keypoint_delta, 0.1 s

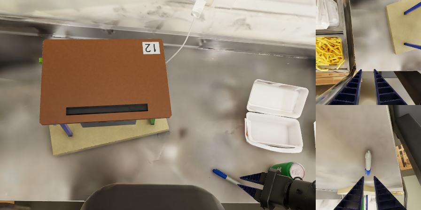R 393 827 31, -50 83 23, -43 -1 -90, 22. L -375 570 161, -1 99 17, 100 1 -1, 27. Camera 878, 13 94 32, 99 -14 0

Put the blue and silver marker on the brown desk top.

R499506500504501506500501498 L500500500505500500496500500
